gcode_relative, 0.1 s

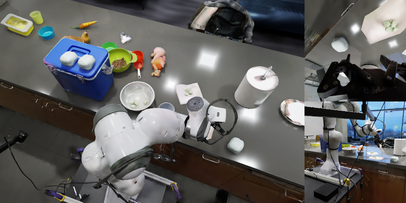R 404 -379 138, 27 -43 -86, 68 72 -14, 88. Camera -138 -203 1141, 49 16 -86, 32 -95 0

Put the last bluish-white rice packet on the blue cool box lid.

G91 G1 X-4.0 Y-8.3 Z-0.7 A0.8 B0.4 C1.5 S88.0
